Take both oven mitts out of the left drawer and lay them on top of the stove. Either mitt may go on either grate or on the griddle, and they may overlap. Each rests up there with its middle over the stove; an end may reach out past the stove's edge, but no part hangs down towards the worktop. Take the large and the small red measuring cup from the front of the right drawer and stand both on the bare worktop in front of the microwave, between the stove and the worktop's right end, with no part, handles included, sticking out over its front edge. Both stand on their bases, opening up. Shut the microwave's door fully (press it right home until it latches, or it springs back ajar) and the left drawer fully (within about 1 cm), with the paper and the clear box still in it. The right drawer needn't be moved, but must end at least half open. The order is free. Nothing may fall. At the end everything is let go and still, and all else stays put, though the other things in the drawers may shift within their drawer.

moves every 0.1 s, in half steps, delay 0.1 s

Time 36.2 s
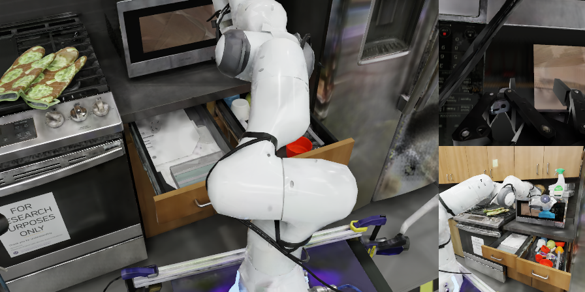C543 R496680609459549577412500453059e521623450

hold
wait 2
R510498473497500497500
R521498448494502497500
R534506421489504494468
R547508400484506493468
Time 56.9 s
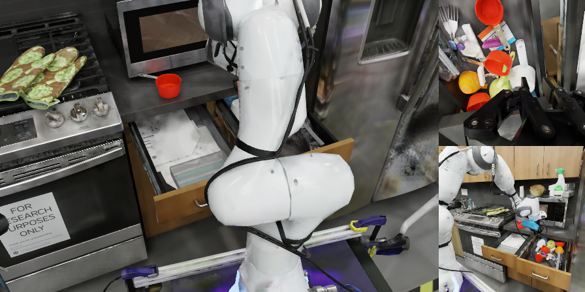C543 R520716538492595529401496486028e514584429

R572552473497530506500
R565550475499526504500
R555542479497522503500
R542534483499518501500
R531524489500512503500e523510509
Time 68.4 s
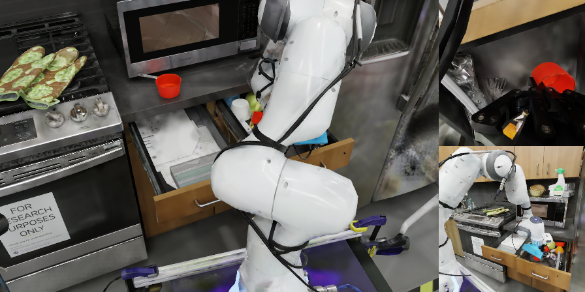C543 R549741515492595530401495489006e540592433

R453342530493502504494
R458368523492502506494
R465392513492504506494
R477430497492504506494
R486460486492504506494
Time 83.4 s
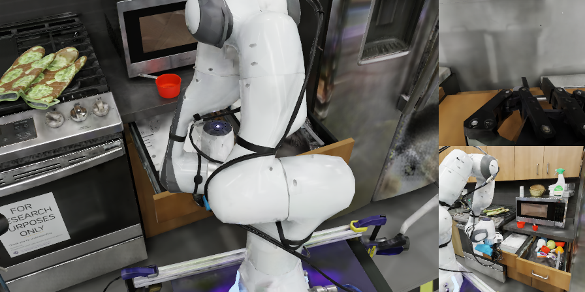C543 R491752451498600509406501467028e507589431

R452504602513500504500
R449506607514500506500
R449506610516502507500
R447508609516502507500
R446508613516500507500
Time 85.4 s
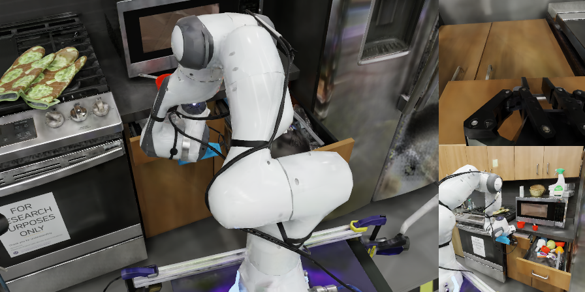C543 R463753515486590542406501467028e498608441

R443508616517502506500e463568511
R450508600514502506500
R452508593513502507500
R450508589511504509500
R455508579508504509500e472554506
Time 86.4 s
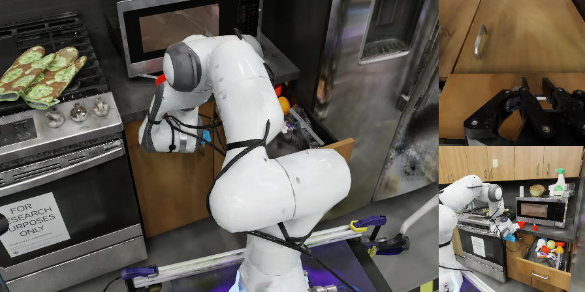C543 R454753540483582555406503466028e493622444

R472508531500504506500
R473506524499504504500
R477506517499504504500
R479506513499504504500
R490498487494504503500
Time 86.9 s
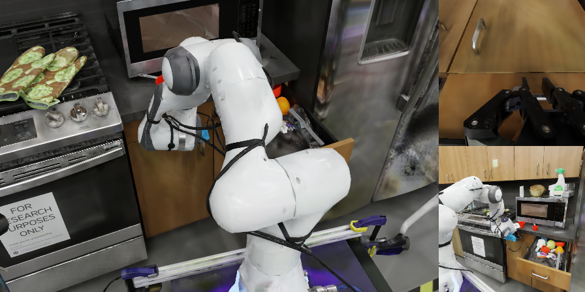C543 R453753543483581555406503466028e492624444

R499488462490504501500
R511474438489504500540
R521462414484504499540
R526460410483502497540
R533436397480502497540
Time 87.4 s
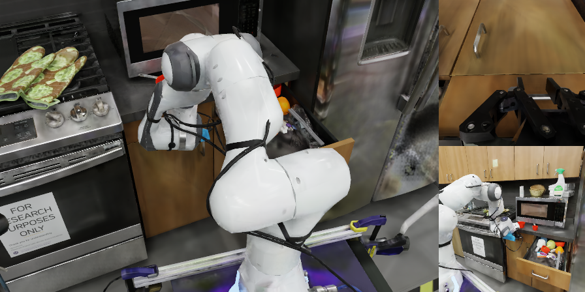C543 R454751539483583553406502467044e492619443

R537416387477502494538
R538412388476504496529
R537414395476504496519
R528440415480504497509
R519466434483504497500
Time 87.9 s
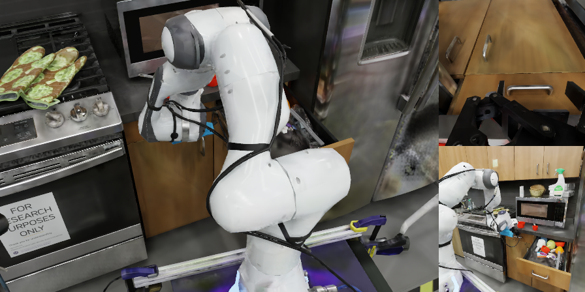C543 R458740528485586548406502466088e495603437

R511488449487504499500
R506500460490504499500
R503504466492502500500
R501504470492502500500
R500498477494502500500
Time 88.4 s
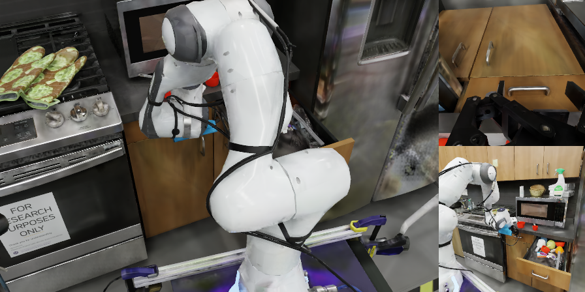C543 R461736523486589544406502467088e496596434

R497494486
R497494492
R500496497
hold
R503502503
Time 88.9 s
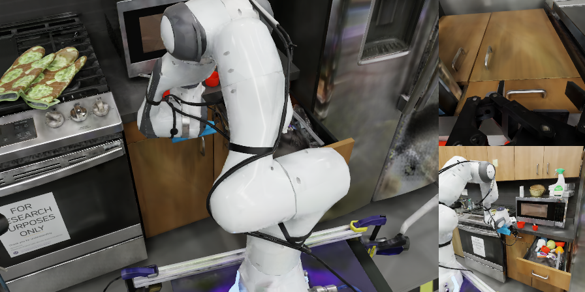C543 R460735520486590542405501467088e495595432

R501504504
R500504503
R500504503
R500504503
R500504503
R500504503
R500504503
R500504503
R500504503
R500504503
R500504503
R499502504
R499500504
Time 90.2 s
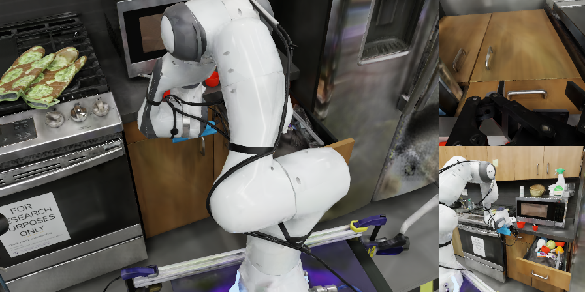C543 R461735520487590542405501468088e495595432

R499500504
R499500504
R499500504
hold
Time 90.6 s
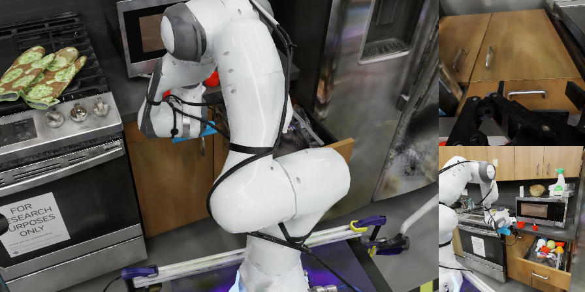C543 R461735520487590542405501468088e495595432

done
